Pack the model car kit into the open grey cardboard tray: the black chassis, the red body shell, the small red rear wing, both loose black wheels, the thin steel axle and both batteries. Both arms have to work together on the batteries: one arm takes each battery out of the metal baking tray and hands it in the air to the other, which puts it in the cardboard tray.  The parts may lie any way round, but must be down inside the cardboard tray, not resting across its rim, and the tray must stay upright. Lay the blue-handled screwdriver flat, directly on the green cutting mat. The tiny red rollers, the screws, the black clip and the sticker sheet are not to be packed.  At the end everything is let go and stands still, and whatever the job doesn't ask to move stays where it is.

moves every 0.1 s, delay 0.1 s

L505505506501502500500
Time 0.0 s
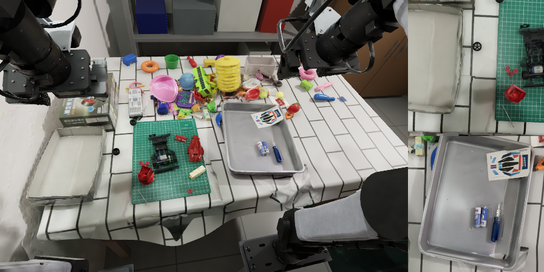C550 R554565352491587549598500519094 L446571327490591540598501522094

L510509511502503500500
L524522526504507499500
L537530539506511499500
L547541548506515499500
L552547552506518498500
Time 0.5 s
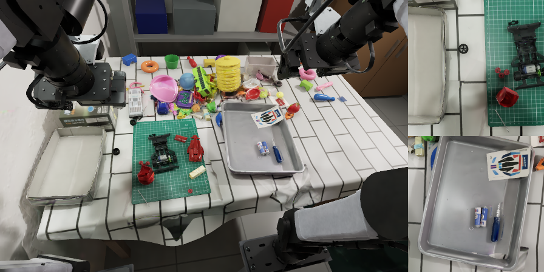C550 R554565352491587549598500519094 L455583333495592540599501511094

L555549553506518497460
L557548553507519497460
L559547553507520496473
L559548551506521496493
L557548549505520496500
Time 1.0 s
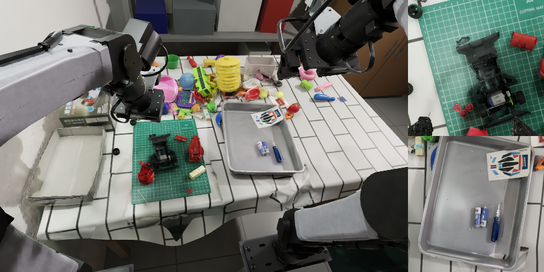C550 R554565352491587549598500519094 L474607350504592539599501488049

L556549546505519497500
L548542539505516497500
L542532535505514496500
L525517527505508497500
L513509520505503498500
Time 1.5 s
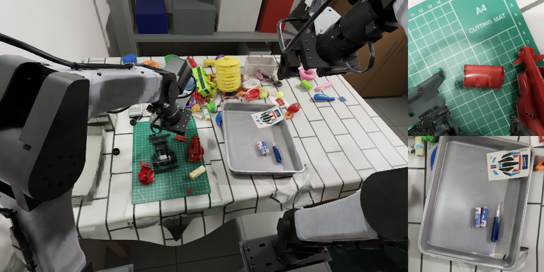C550 R554565352491587549598500519094 L488629360509593535596501472049

L507501512504502498500
L506498509503502498500
L505499507502502499500
L504499505
L504499505
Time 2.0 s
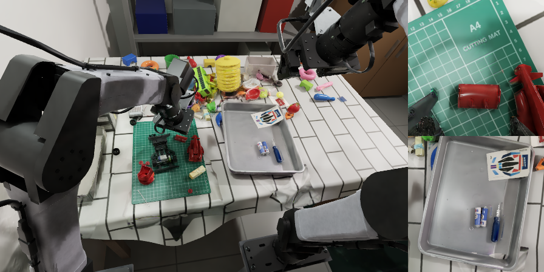C550 R554565352491587549598500519094 L489629362510592537596501472049

L504500505
L504500505
L504498504
L503496504
L503495503
L502497502
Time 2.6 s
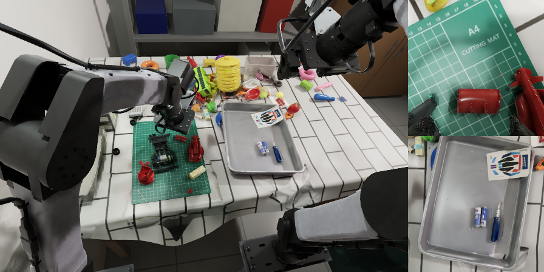C550 R554565352491587549598500519094 L490630363511592538596501470049

hold
hold
hold
hold
L502507501501499499500
L505514503502498498500
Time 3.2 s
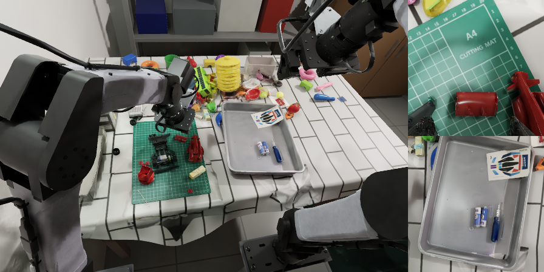C550 R554565352491587549598500519094 L490629364511592538595500470049

L505522503502498498500
L504531500
L501534496
L500531495
L499524494
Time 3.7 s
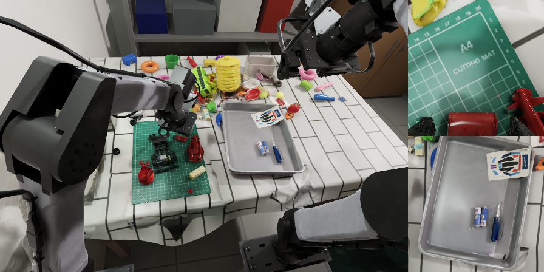C550 R554565352491587549598500519094 L491637366513591540595500470049

L499520493
L498518492498498501500
L497518490496498501500
L497516489496498501500
L497514489496498501500
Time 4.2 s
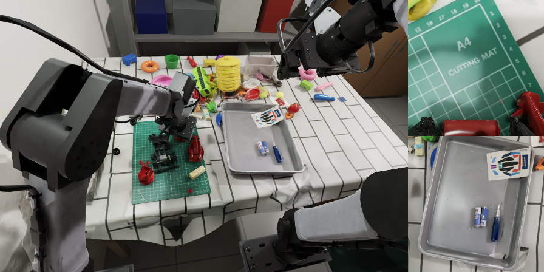C550 R554565352491587549598500519094 L492640366513590541595500470049

L497512490497498501500
L497512490497498501500
L497512490497498501500
L497512490497498501500
L497510492497498501500
L498505496
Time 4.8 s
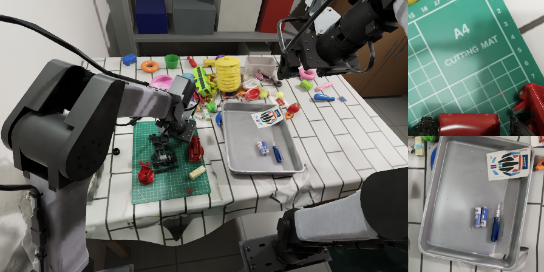C550 R554565352491587549598500519094 L491642364512591539595500470049

L498502499
L498501499
L498501499
hold
hold
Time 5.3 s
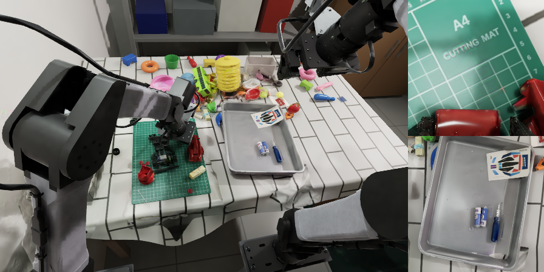C550 R554565352491587549598500519094 L491643364512592538596499471049

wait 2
L499500500500500500482
L499500500500500500482
L499500500500500500490
L500500500500500500493
L500500500500500500493
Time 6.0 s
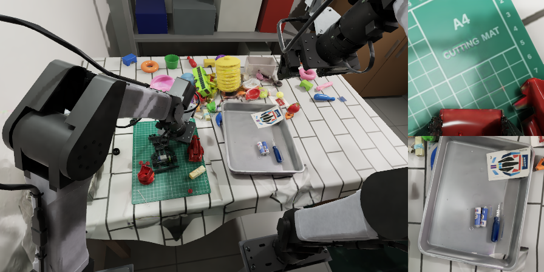C550 R554565352491587549598500519094 L491643363512592538596499471038

L499500500500500500493
L499493498499500501490
L498487497
L495468494497500501490
L491450492496500502490
L476438494498499500490
L463431497503499498490
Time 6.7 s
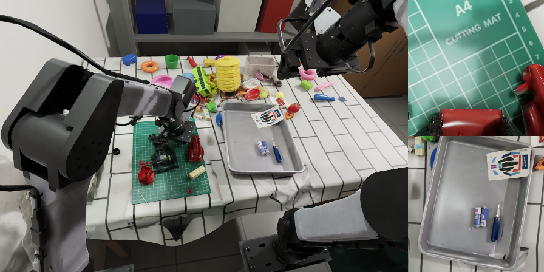C550 R554565352491587549598500519094 L490638361510594533596500472038

L439443498505496498490
L423459497505494498490
L416478490502494499490
L416487487501495499490
L420487488502496499490
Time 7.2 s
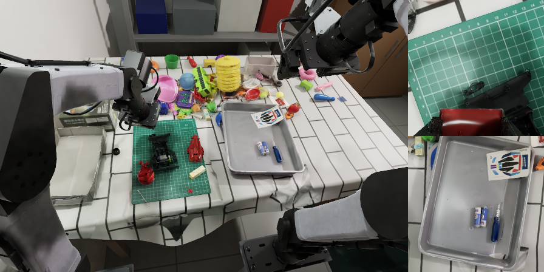C550 R554565352491587549598500519094 L458627361505592538599500487038

L421483489503496499490
L422482489504496499490
L422482489503496499490
L424487491504496500490
L427491496506495500490
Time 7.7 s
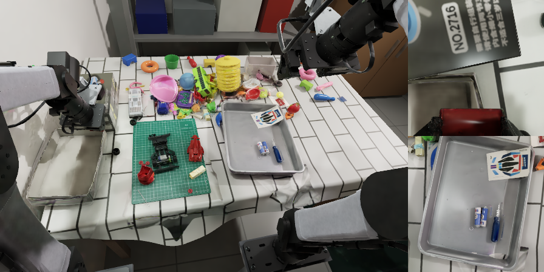C550 R554565352491587549598500519094 L422627356498592538600500505038

L447504504506498500490
L465517512506500500490
L485523516505503500490
L496522516505504500490
L501518512505504500490
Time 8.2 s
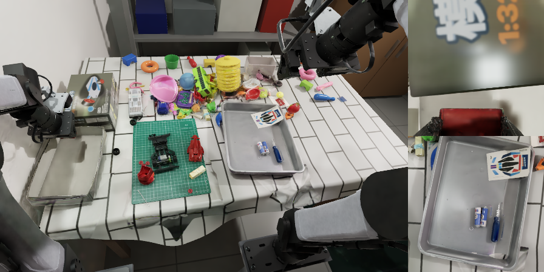C550 R554565352491587549598500519094 L406636356495592538599501512038

L502515509504504499490
L502511508504504499490
L502508508504504499490
L503505506502503499490
L503505503501502499490
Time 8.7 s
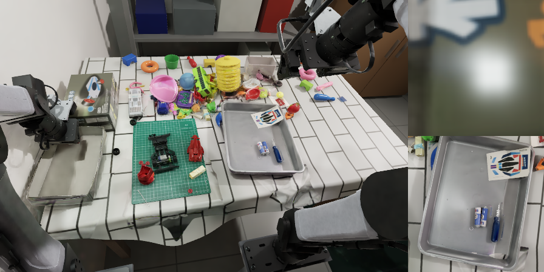C550 R554565352491587549598500519094 L406642356495592539599500512038

L503502503
L502500503
L502499503
L502499503
L502499503
L502499502
L502499502
L502499502
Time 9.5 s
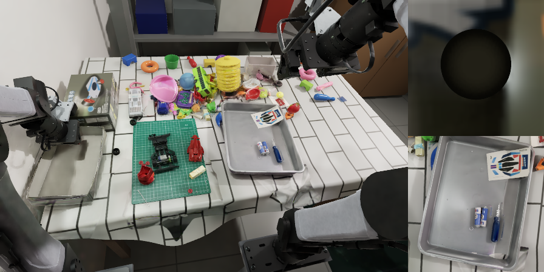C550 R554565352491587549598500519094 L406643356495592539599500512038

L502499501
L501500501
hold
hold
hold
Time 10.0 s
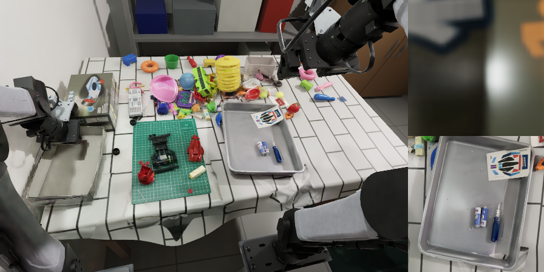C550 R554565352491587549598500519094 L407643357496592540599499510038

L500500500500500500514
L500500500500500500512
L500500500500500500508
hold
hold
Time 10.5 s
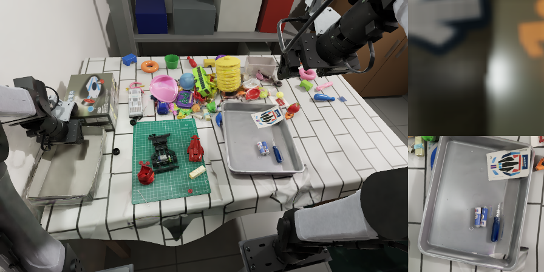C550 R554565352491587549598500519094 L407643357497592539599499510049

hold
L500493498
L501487497498500500500
L503467493496498499500
L504446490495497498500
L508429500498490501500
L514420507501484503500
L535436517502477505493
L550456521501472504493
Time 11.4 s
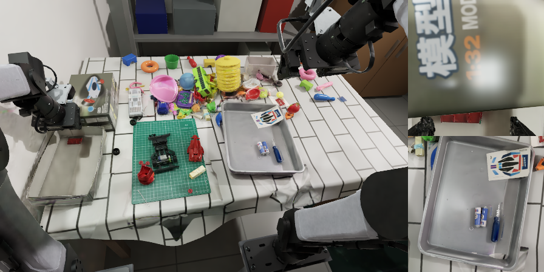C550 R554565352491587549598500519094 L413624362494592539599500517046

L562474523501468503500
L562482526502464502500
L554492528503464501500
L547503527502465500500
L528514519502473501500
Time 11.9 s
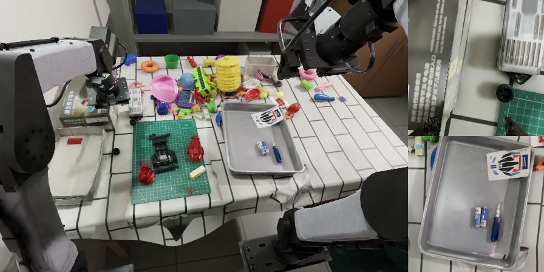C550 R554565352491587549598500519094 L443619376485591540593499538043

L513519515504481502500
L498519504502487503500
L490516501501491503500
L489510498500493503500
L489505498500495503500
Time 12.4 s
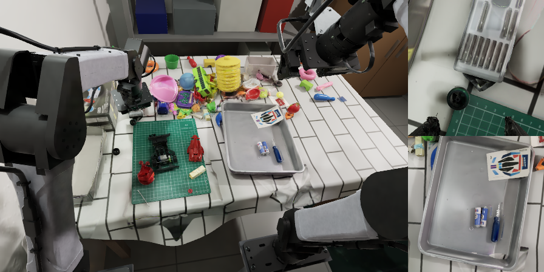C550 R554565352491587549598500519094 L452628379482591537587498549043

L489501500501495503500
L490500500501495503500
L489500499501495503500
L489500499500495503500
L490500499500495503500
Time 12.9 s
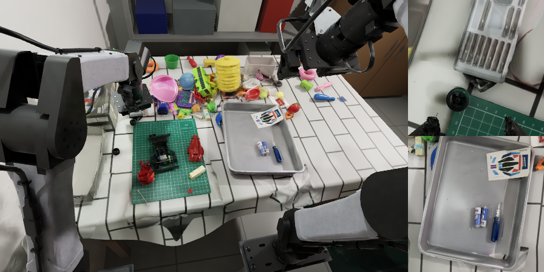C550 R554565352491587549598500519094 L452629380481591537587498550043

L492499499500496503500
L495499499500498502500
L497500499
hold
hold
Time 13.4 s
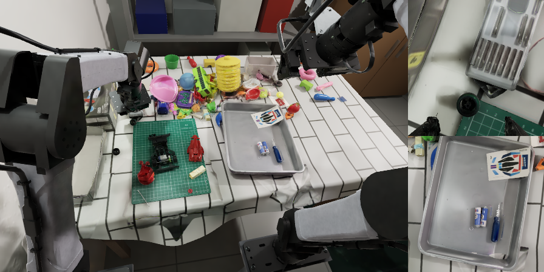C550 R554565352491587549598500519094 L449628380478590537585499553043

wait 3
L499508500
L497515501501500500500
L497524502
L498528506503500500500
L500525508504501500500
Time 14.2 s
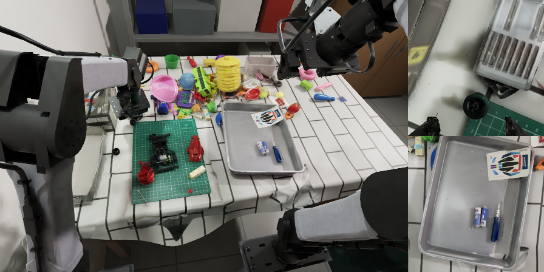C550 R554565352491587549598500519094 L448635378477591535584501554043

L501519508504501500500
L500512508504501500500
L500509508504501500500
L500508505502501500500
L500507502
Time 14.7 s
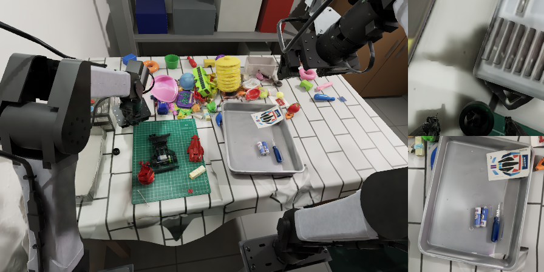C550 R554565352491587549598500519094 L448642378477590536584500554043

L500505502
L500502502
L500500503
L500500503
L501500503
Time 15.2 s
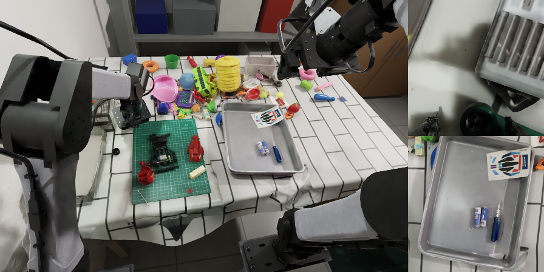C550 R554565352491587549598500519094 L448643378477591536584500554043

L501500503
L501499503
L501500502
hold
hold
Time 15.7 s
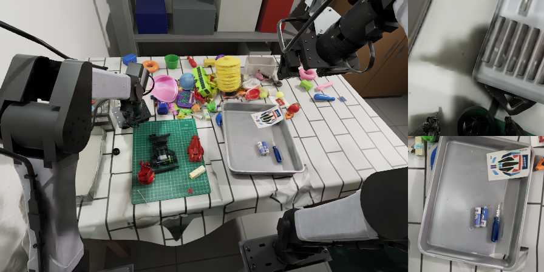C550 R554565352491587549598500519094 L448643379477590537584499554043

hold
hold
L500501500499500500470
L500500500499500500470
L500500500499500500484
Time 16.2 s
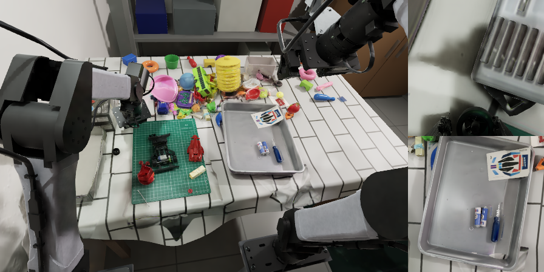C550 R554565352491587549598500519094 L448643379477590537585499553022

L500499500499500500491
L500499500499500500491
L500499500499500500491
L500493498
L500487496498500500490
L500467493496501500490
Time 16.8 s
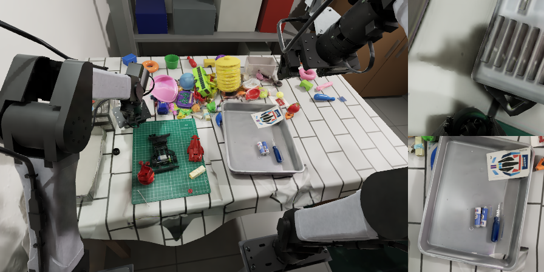C550 R554565352491587549598500519094 L448643378477590536585500553022

L501449491495502500490
L497430491498507499490
L492419489501511498490
L476423479505517497490
L464432473509521496490
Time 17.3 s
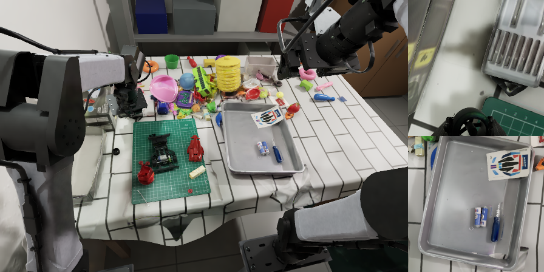C550 R554565352491587549598500519094 L445626377479592534588503547022

L452455459508524497490
L448474452506527499490
L451488457507528500490
L456493465509528502490
L471505481511522502490
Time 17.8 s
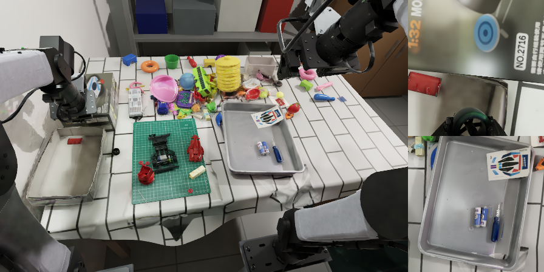C550 R554565352491587549598500519094 L418621355489593536596501528022

L484516494512515502490
L497523505511510501490
L504525510511506500490
L505521514510504500490
L504522512508503499490
